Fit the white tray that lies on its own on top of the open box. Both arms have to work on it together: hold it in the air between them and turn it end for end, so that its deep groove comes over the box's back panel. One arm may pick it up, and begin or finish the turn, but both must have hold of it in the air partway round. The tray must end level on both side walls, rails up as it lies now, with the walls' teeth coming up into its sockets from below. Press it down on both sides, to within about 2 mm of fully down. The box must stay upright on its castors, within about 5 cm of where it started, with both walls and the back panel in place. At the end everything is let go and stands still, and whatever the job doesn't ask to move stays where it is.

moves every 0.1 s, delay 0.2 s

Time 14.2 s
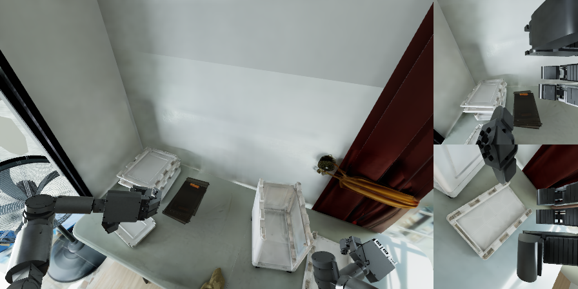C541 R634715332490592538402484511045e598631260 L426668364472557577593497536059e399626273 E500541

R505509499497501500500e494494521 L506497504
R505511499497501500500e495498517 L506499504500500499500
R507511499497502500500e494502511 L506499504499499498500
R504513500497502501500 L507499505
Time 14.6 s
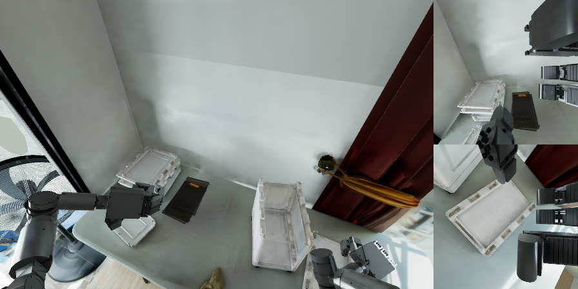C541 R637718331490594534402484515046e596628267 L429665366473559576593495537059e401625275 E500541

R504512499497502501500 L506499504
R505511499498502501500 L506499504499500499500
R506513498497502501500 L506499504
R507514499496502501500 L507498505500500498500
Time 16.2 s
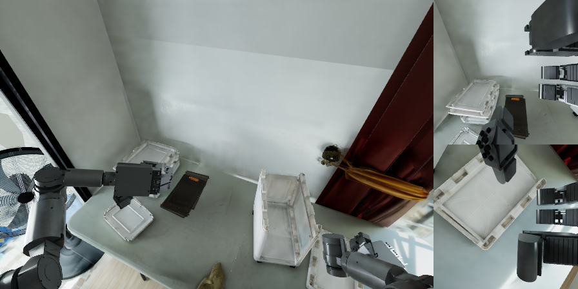C541 R646720329488598518405484527046e599623275 L439646372476565573592490539059e407619282 E500541

R505511499498502501500 L506499504
R506511500498501501500 L506499504499500499500
R506513498497502501500 L506499504499500498500
R506513498497502500500 L506499505
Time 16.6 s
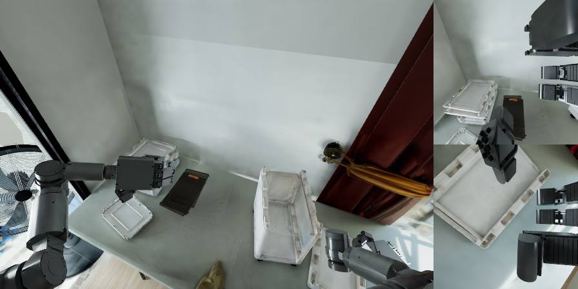C541 R648719328488598514406484530046e600622277 L442640374476565572591489540059e409617284 E500541

R505511499497502500500 L506499504499500499500
R505510500 L505499504
R505510500498501501500 L504499504500499499500
R504509499497501501500 L504500503
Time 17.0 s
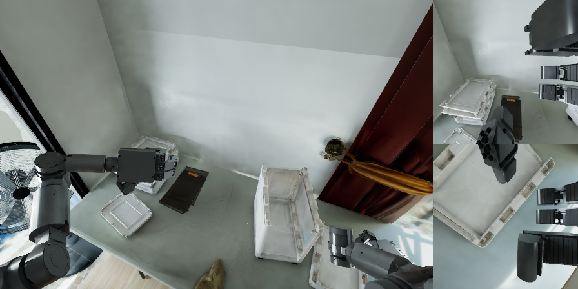C541 R650718328488599511407485534046e601620278 L444634376478567571591488540059e411614287 E500541

R504507499 L504499502
R503507499499501500500 L504500502499500499500
R503507499498502500500 L503499502
R502506499 L502500502
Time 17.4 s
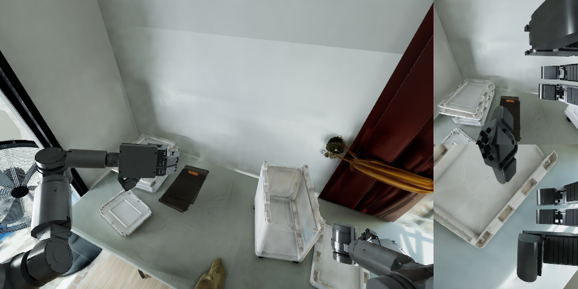C541 R652719327487599508408485535046e602620279 L446630377478568570590487541059e412613288 E500541

R502505500 L502500502
R502505500499501500500 L503500502
R502505499 L503500501
R502504500 L502500501500500499500
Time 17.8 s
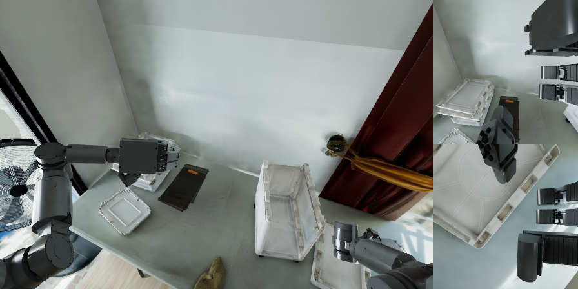C541 R653718327487599506408485537046e603619279 L447627377478568570590487541059e412611289 E500541

R502504500499500501500 L501500501
R501504499 L501501501
R501503500499501500500 L502500501
R501503500
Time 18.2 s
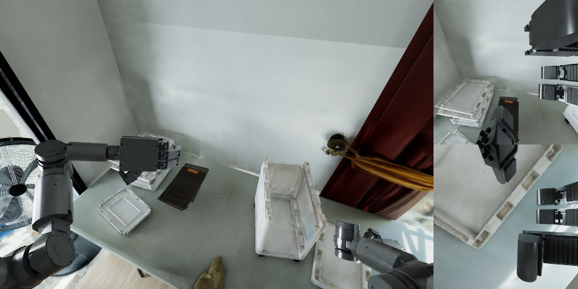C541 R654718327486599505408485537046e603620279 L448626378479568570590486541059e413611290 E500541

R501504500 L501501501
R501503500 L501500501
R501503500 L501500501499500499500
R502503499499501500500 L501500501
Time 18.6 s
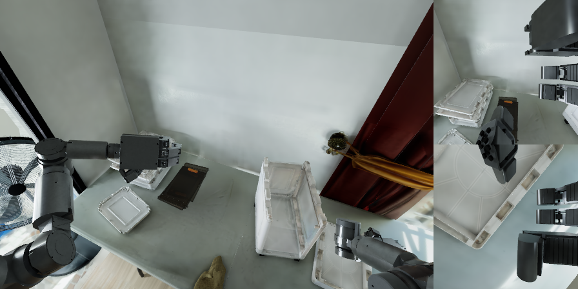C541 R654717327486599505409485538046e604619280 L448624378479568570590486541059e413610290 E500541

R501503499 L501501501
R501503500 L501501501
R501503500499500500500 L501500501
R501503500 L502500501
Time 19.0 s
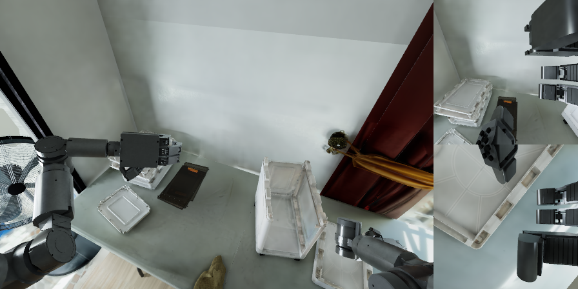C541 R655717327486599504409485539046e604619280 L449623378479569570590486541059e413610291 E500541

R501503499
R501502500
hold
hold
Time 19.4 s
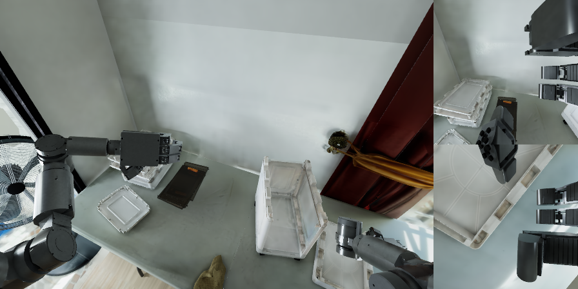C541 R655717327486599503409486539046e604619280 L449622379479569570590485541059e414609292 E500541

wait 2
R500507501
R500513501
R500516501
R500515501
